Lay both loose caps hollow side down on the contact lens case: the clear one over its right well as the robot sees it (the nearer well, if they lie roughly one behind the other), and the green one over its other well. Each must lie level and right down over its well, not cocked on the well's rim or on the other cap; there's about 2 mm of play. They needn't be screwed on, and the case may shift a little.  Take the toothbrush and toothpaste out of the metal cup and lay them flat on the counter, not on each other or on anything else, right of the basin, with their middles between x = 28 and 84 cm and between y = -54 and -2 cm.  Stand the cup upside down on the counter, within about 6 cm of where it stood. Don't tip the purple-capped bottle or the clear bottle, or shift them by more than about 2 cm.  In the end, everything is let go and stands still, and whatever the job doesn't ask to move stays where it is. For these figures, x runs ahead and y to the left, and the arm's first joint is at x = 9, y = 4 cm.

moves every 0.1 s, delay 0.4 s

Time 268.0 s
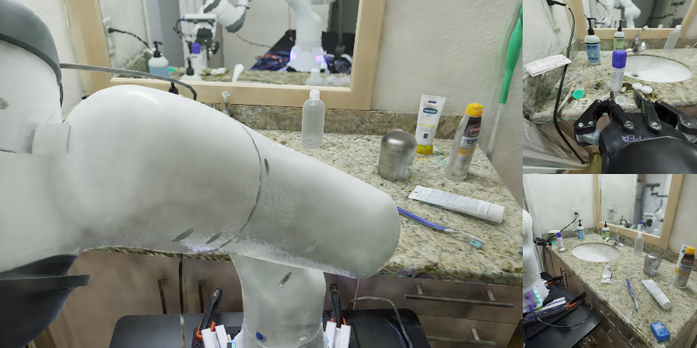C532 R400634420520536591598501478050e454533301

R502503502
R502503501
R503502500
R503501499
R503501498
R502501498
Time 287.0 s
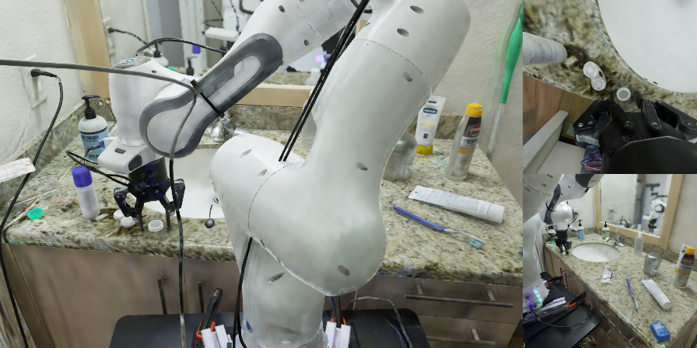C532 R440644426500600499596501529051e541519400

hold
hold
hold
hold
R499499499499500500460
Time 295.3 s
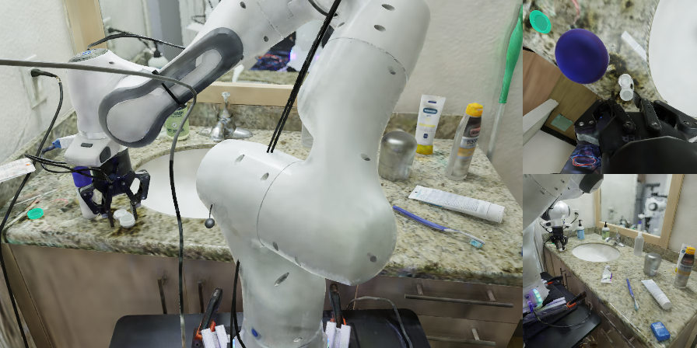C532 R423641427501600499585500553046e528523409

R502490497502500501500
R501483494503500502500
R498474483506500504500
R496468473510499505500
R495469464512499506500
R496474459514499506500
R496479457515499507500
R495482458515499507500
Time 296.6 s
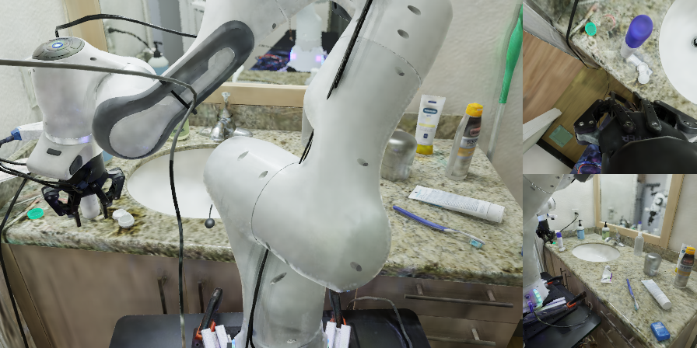C532 R413626407485597520583502555046e530513399

R470495489517500508500
R463498497517500508500
R462499502516500508500
R459501515517501508500
R458505526518501509500
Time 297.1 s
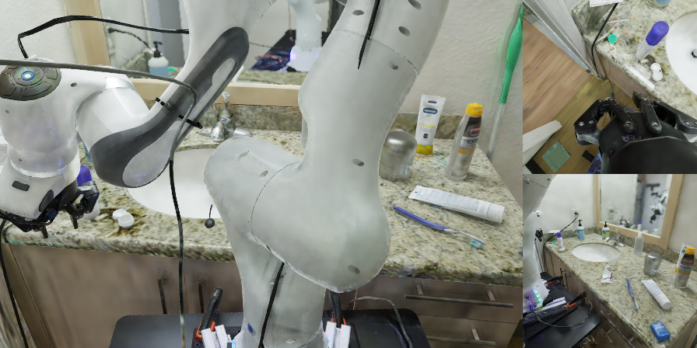C532 R405622395473590535582503557046e524506392

R462506530517501508500e424478428
R467508538518501509500e408484389
R470510544519501509500
R473511548520501509500e398514370
R477516554522501508500e403526393
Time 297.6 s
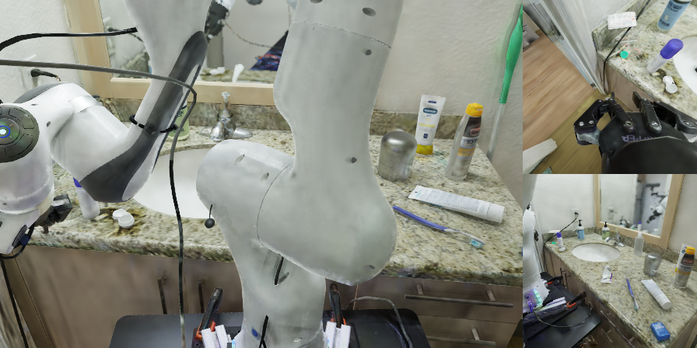C532 R391624396461577550581504559046e502498376

R483525556521501506500
R487532551517501505500
R489526540512501504500
R486518535510500506500
R484512530509500507500
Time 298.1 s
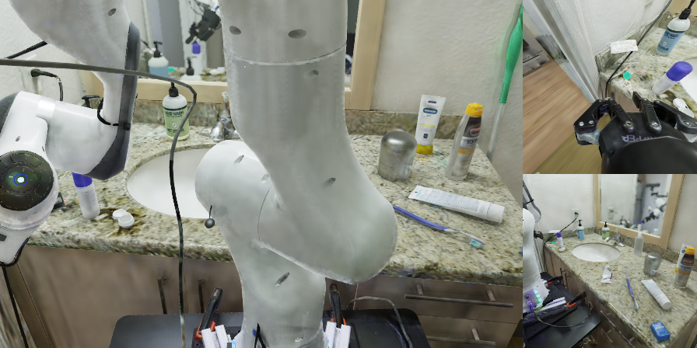C532 R382626410450559563580504560046e477498348

R485508527508500507500
R486507524507500506500
R487506520506499506500
R488505516505499506500
R490504514504499505500
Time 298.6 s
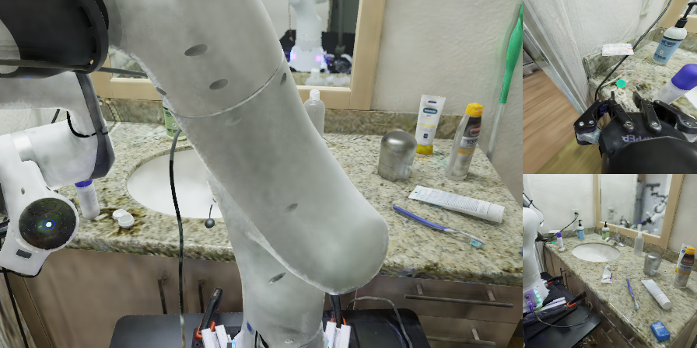C532 R380634422448549570580499560046e459508336

R490503513504500505500
R490503513504500505500
R490503513503499505500e490507510
R491503510503499504500e492505511
R493501508502500504500
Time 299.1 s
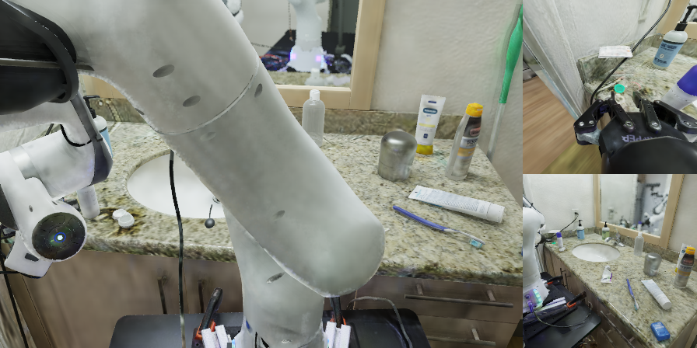C532 R379636427446543572580499560046e453512335

R493499506501500503500
R493498504501500503500
R494498503501500503500
R494498503501500503500
R496498503
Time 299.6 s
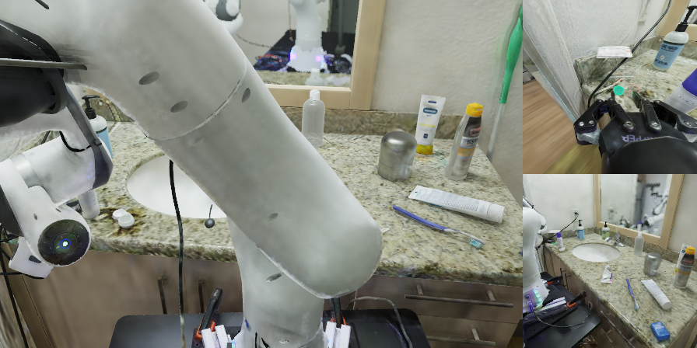C532 R378638429445540573579499561046e450515335

R498498503
R499498501
hold
R500498498
R500499498
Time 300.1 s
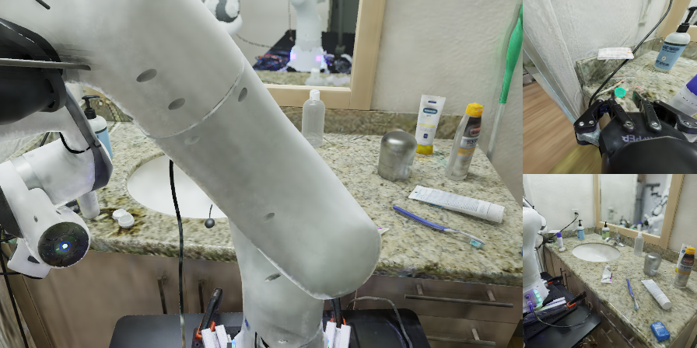C532 R376638430444538573579500561046e450515337

R501498499
R501498499
R501499499
R502499499
R502500500
R503500500
R503501500
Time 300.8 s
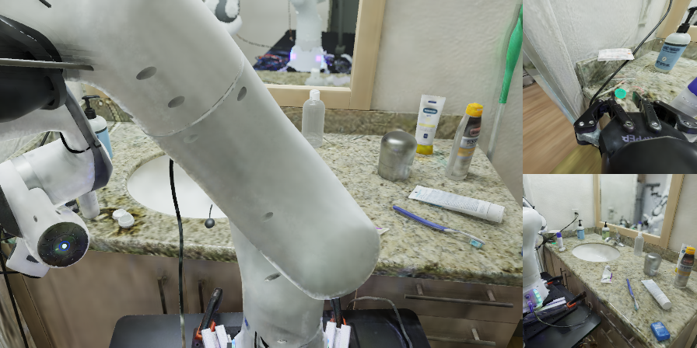C532 R375637430444538573579501561046e450515337

R500503503
R497504506
R494506509
R491508512
R488510512
R487511512
R487512510
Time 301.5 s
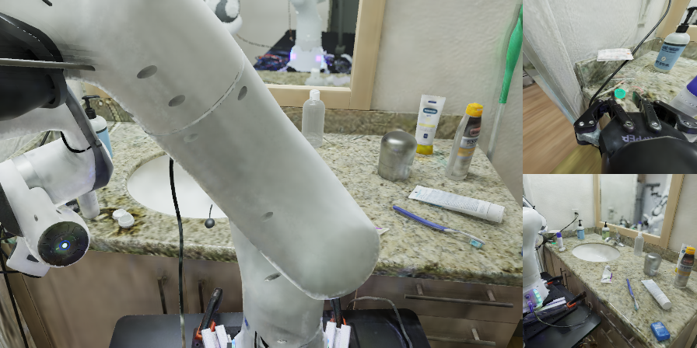C532 R376637431444538574580501560046e449515338

R487513509
R488514509
R488515509
R490514508
R491513505
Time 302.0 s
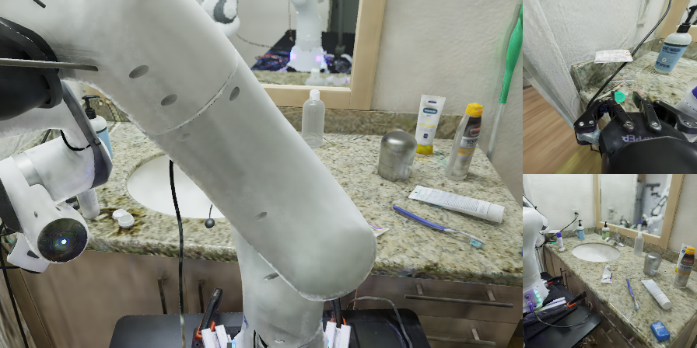C532 R374638434444537574580501560046e448516340

R493512503
R493511502
R494510502
R494510502
R496510502
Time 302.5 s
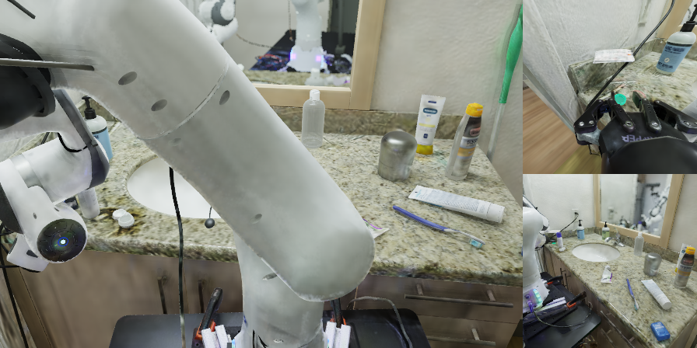C532 R373639436444537574580501560046e446518340

R497508501
R498505501
hold
hold
R501498499
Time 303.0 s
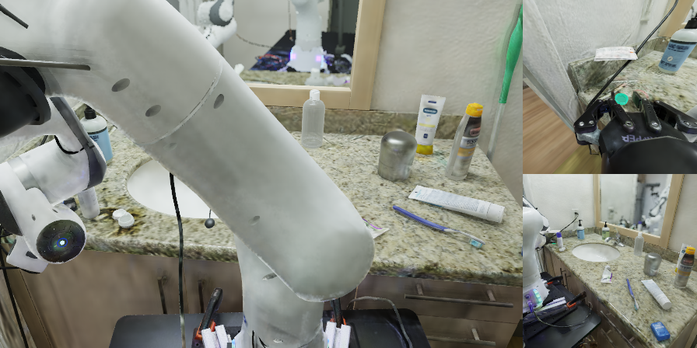C532 R371641437444538574580501561046e444520340

R501497499
R501497499
R501497499
R501497499
R501497499
R501497499
R501497499
R502498499
R502498500
R503499500
R503500500
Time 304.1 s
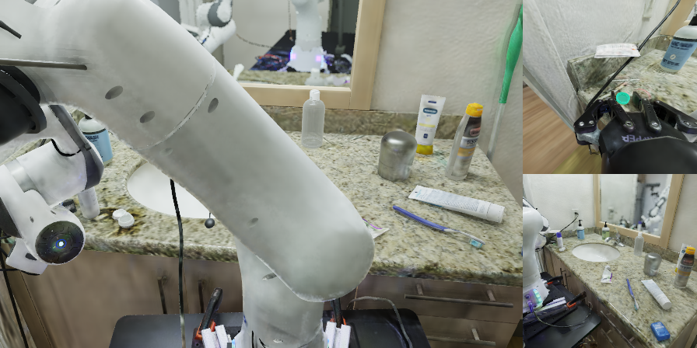C532 R370642437444538573579501561046e443522339

R503500500
R502500500
hold
hold
hold
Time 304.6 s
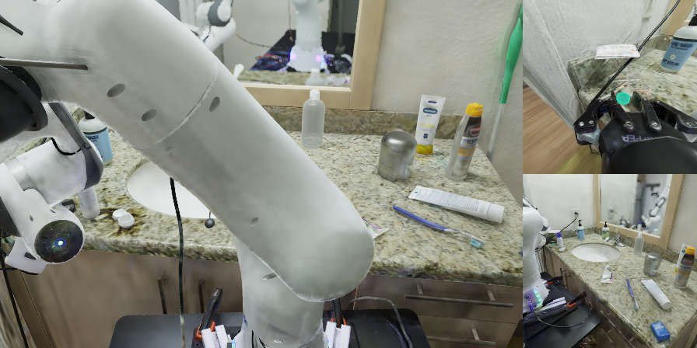C532 R371642436444538573580501561046e443521340

hold
R500499501501500500460
R500499501501500500460
R500499501501500500460
R500499500500500500468
R499499500500500500471
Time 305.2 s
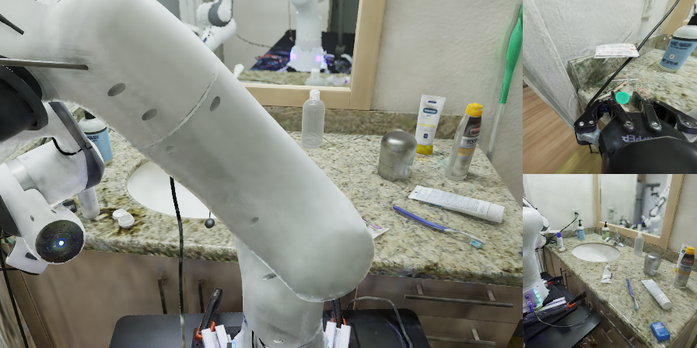C532 R371642436444539573580501561042e443521340

R499499500500500500471
R500500500500500500471
hold
hold
hold
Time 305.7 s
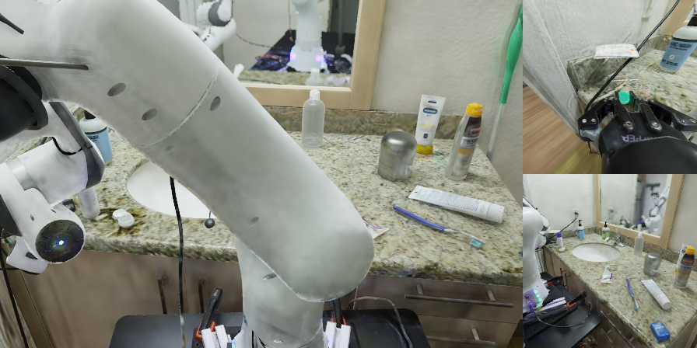C532 R371641437444538573580500561029e444520339

hold
R505495492
R511490484
R518483476
R522478470499501500490
R525476469496504498490
R527475470493507496490
R528478474488510493490
R527481478484512491490e548463521
R526484482481513491490e545468525
R524486485479513490490
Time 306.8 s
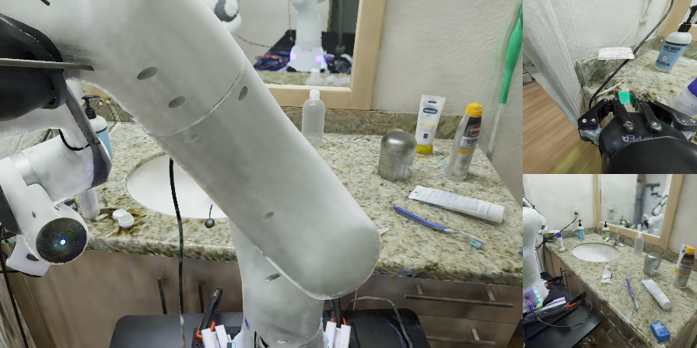C532 R377637429445541573580499560029e451514338

R523488486478514491490
R521489485478513491490
R520491485477513492490
R521492485477513492490
R524494486476513493490
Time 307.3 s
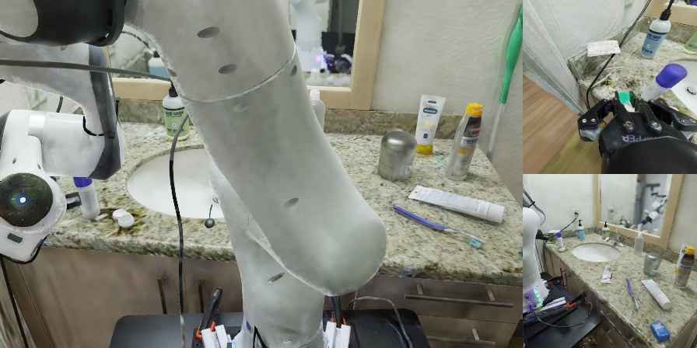C532 R387631423463561570588499547029e466503343

R527494489475514494490
R530496492475514494490
R531496495474514495490
R531497497474514496490
R530497497474515497490
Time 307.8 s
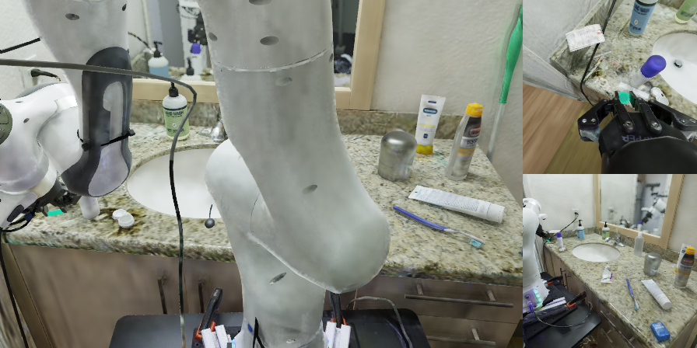C532 R394628419483582555595499531029e479496353

R529497497474515498490
R528497497474515498490
R525496498474515499490e526503522
R522494498474515500490e524504521
R520492500475515501490
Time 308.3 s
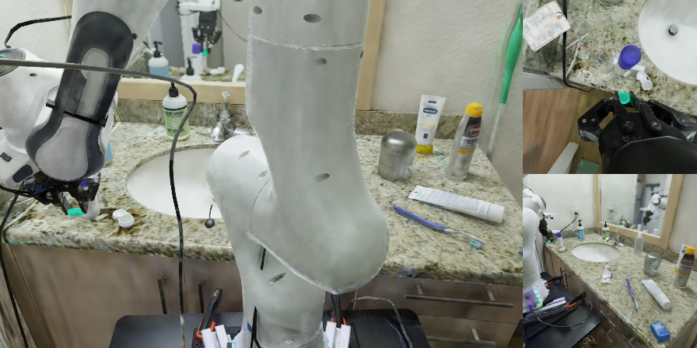C532 R406628419497596529599499514029e493494365

R520491502476515502490
R519491503476516503490
R518491503475516504490
R516493504475516506490
R513494505475516506490
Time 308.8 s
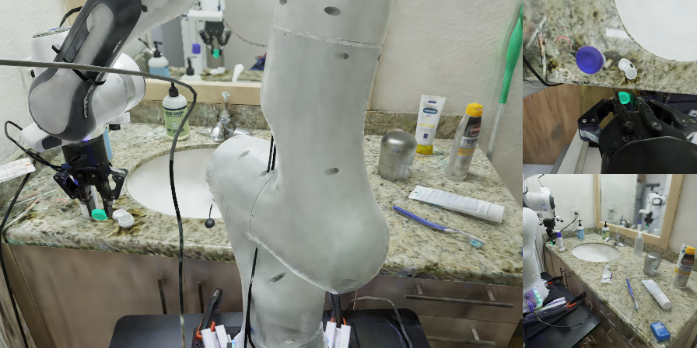C532 R418629418501600498600499496029e503496374

R510496505475516507490
R507497506475516508490
R505498508475516509490
R504499510476516509490
R504499512476516510490
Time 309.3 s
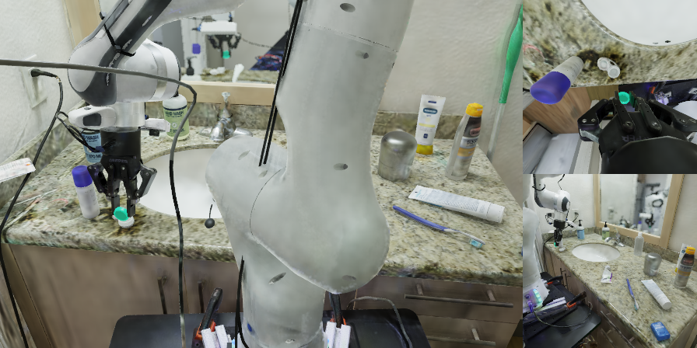C532 R428630418494595468598499478029e515500384

R503499513476516511490
R504499515477516512490
R504499517477516512490
R506499519478517513490
R508499521478517514490
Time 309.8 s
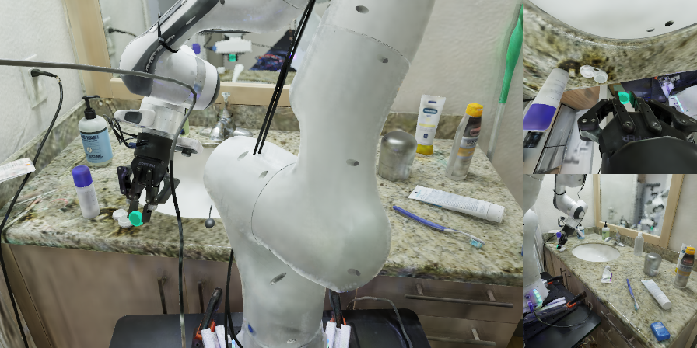C532 R435633418478580444592499462029e528510396

R510499522479517514490
R510499523481516514490
R507496522486513511490
R505496522489511509490
R505496521491509507490
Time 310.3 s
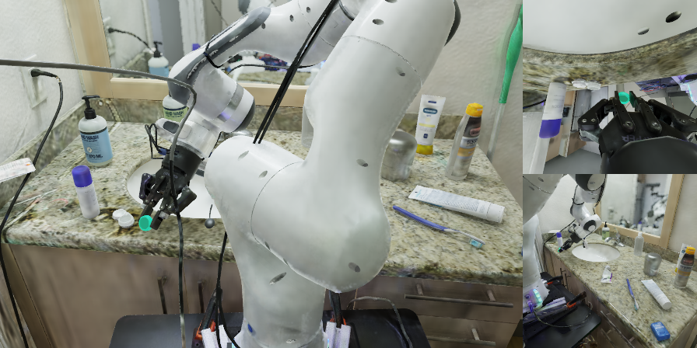C532 R439637418457557430585499447029e541524404

R506498521492508505490
R506497521495506503490
R506498521496505502490e506510501
R506499520497505502490e505509501
R508502520497505501490
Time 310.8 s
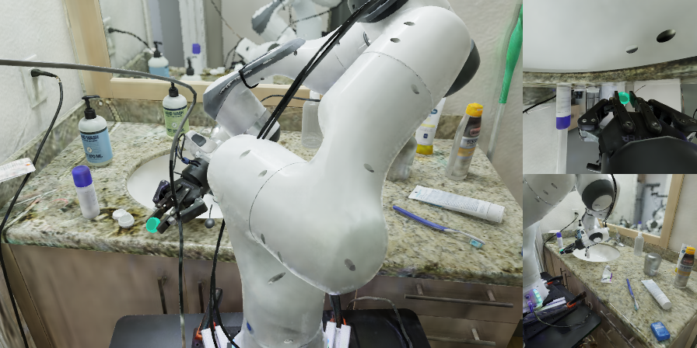C532 R441639419441536428577499436029e551538407

R509502519498504501490
R509500519499504500490
R508498519
R508497519
R509497519
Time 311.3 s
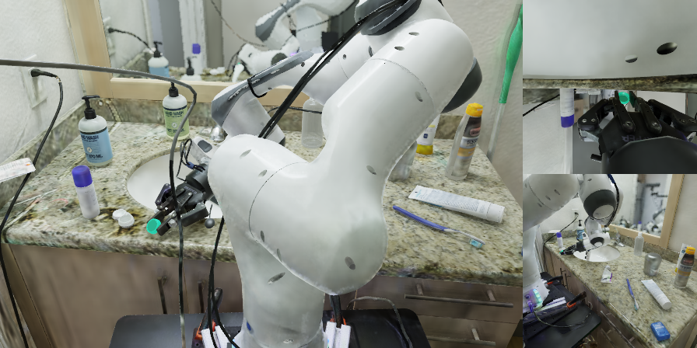C532 R441641420437531429575499434029e554543408

R509497519501502498490
R508497516
R506497510
R504498504
R502499500
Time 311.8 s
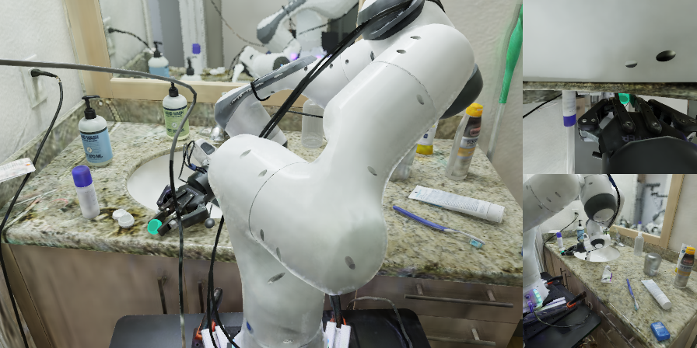C532 R441641421436530429574500433029e555545408

R501500498
R501500497
R500501497
R499501497
R499501497
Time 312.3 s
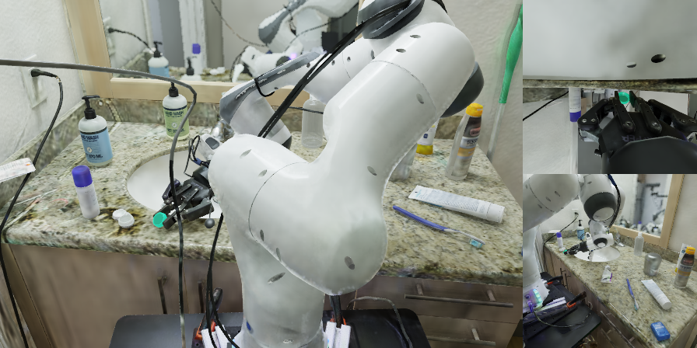C532 R443640425435530431573500431029e555544408

R498501498
R498501499
R499501500
hold
hold
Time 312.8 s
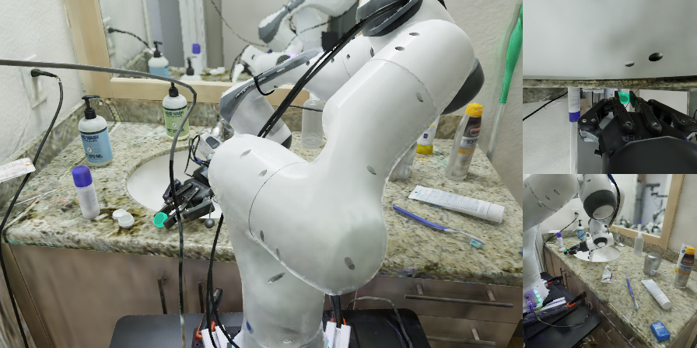C532 R443640424435531430573499432029e554543407

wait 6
R499501501500500500521
R499501501500500500521
R499500501500500500521
R499499501500500500513
R499496501500501499500
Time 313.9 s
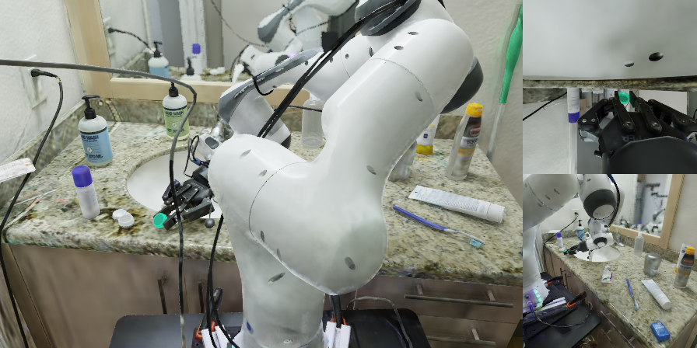C532 R443640424436531430573499432029e554542408

R499492501
R499489501503504497500
R499486500505506495500
R500486498507509492500
R503486496509512489500
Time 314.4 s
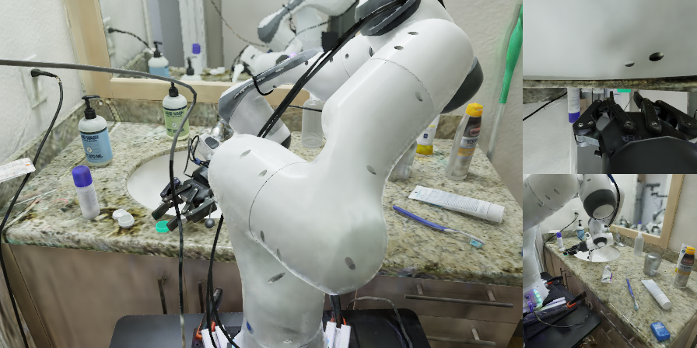C532 R443640424435531430573499432051e554542407

R505490494510514486500
R507494493511516484500
R507498492511517483500
R507500492511517482500
R507501492510517481500
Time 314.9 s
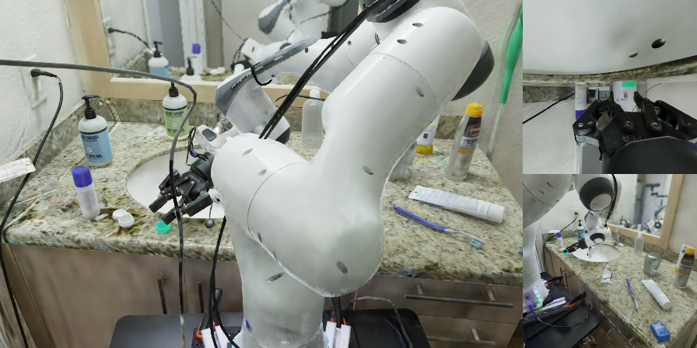C532 R441637427430542442564500423051e554533401

R507501493509517480500
R507501494508517479500
R507501495507517479500
R506502496507518479500e467464469
R506502497506518479500e462466471
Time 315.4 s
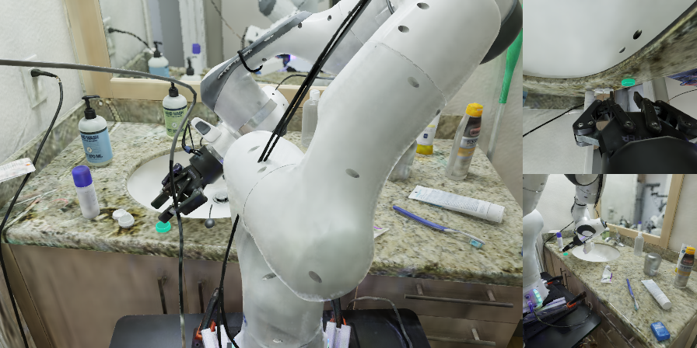C532 R441636427430562465544500410051e550517388

R506501498505518479500
R505500499504518480500
R506500501504518479500
R505501502503518479500
R505501502502518479500
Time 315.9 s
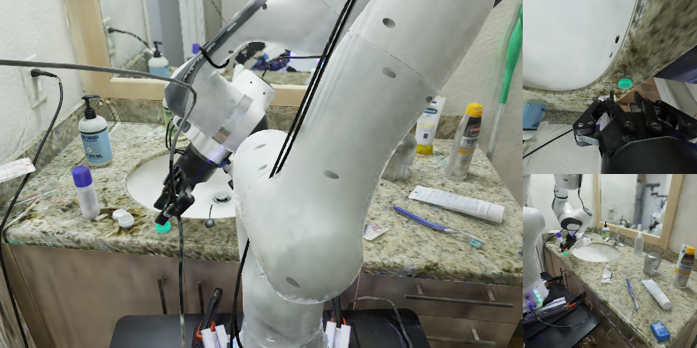C532 R442637426442581486522499403051e537504377

R505501503501519479500
R505501504501519480500
R504500505500518480500
R503498505499518480500
R502495506497518481500
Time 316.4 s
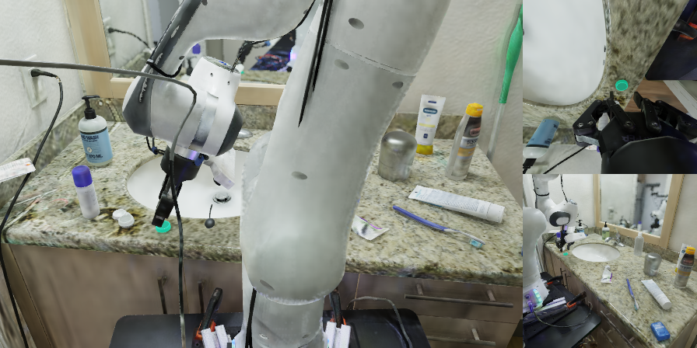C532 R443637425461592498502498400051e521496368

R501493508496519481500
R501491510496519481500
R500490512498513486500
R500490513500508491500
R501491512501504495500
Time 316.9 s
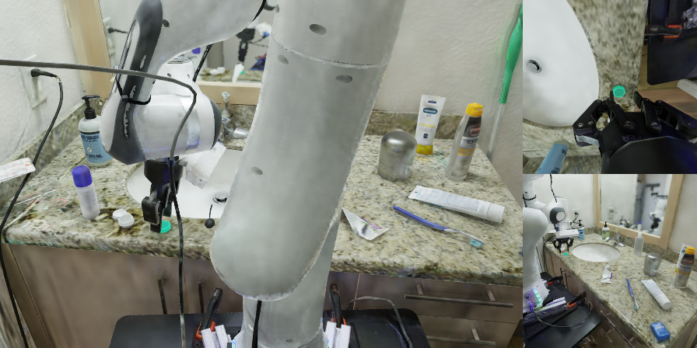C532 R444640423488599501476498403051e505493362

R502490510501502497500
R502489509
R500488508
R499489507
R499491504
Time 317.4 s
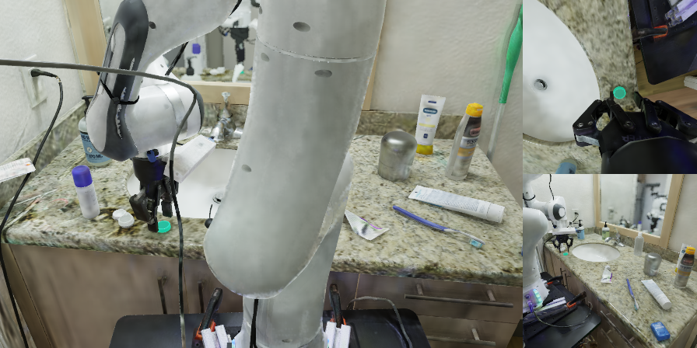C532 R444640423499600499465498406051e500493362

R500494500
R500496498
R500498497
R501500497
R501501497
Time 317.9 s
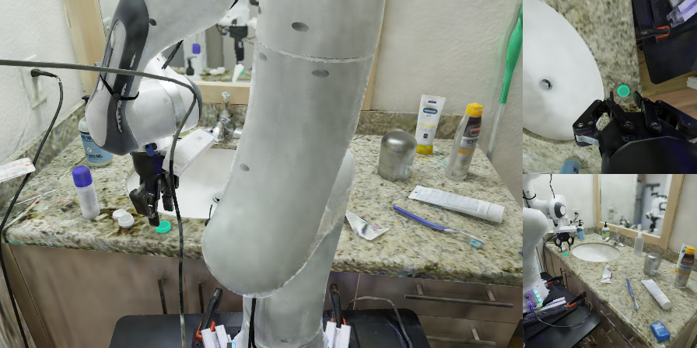C532 R444638426501600500464500407051e500493362

R501502497
R501502498
R501501499
hold
hold
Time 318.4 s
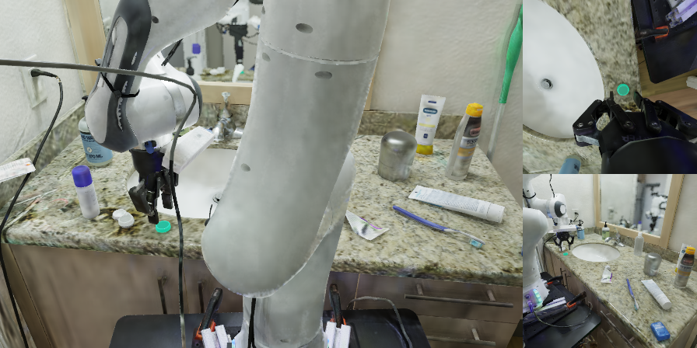C532 R444637426501600500464500407051e501493362

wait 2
R500505500
R500509500
R500512500
R499514501
R498514502
R498515503
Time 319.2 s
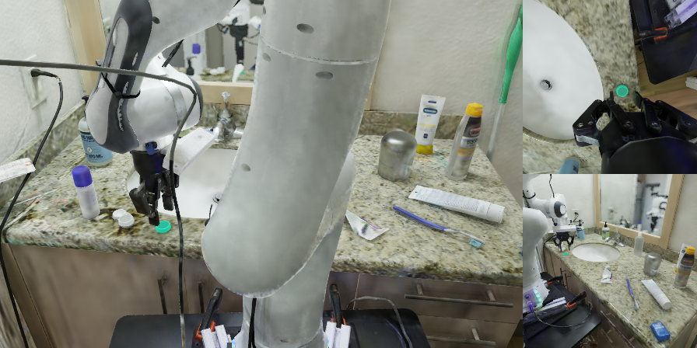C532 R445638425501600499464500407051e501493362

R497515503
R497515503
R496513502
R496510502
R495508502
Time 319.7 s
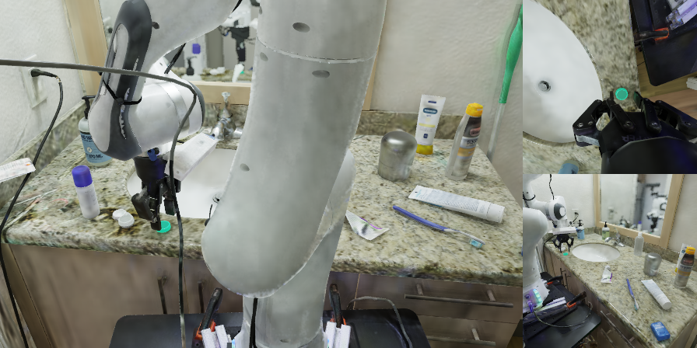C532 R445640424501600500464500407051e500493362

R495507502
R494506502
R494506502
R496506502
R497505503
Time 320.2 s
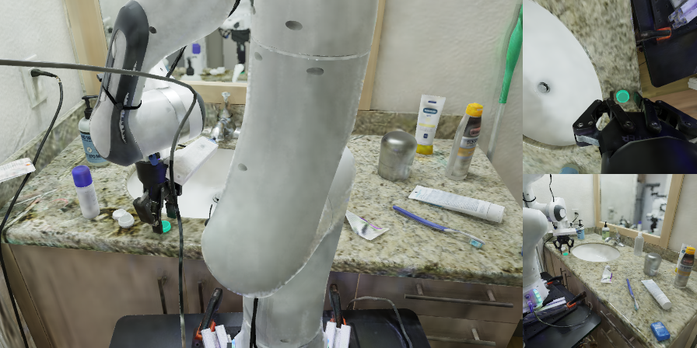C532 R446642425502600500464501407051e498493363

R499502503
R499500503
R499498503
R499498502
hold
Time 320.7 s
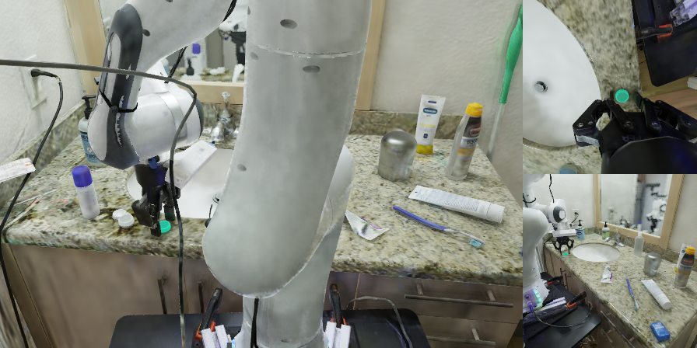C532 R445644424501600500464500407051e496494364

hold
hold
hold
R500500499500499500460
R500500499500499500460
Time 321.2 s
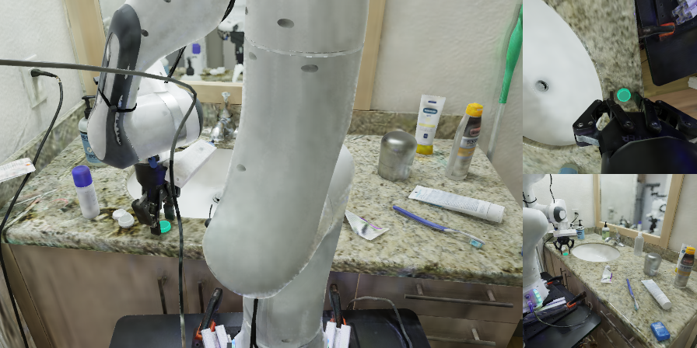C532 R444644425500600500464500407051e495494365

R500500499500500500460
R501500499500500500462
R501500499500500500471
R501500499500500500472
R501500499500500500472
hold
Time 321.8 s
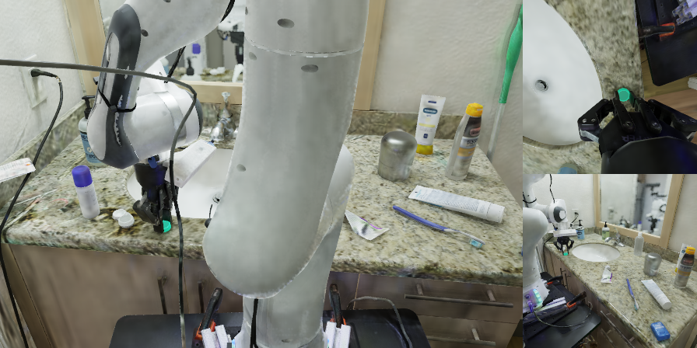C532 R444644425500600500465500406029e495494364

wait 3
R497491500
R493482501500502500490
R482478506500505500490
R472474510500509500490
R462479513500512500490
R457485515500513499490
R459492513500513499490
R463499513499512498490
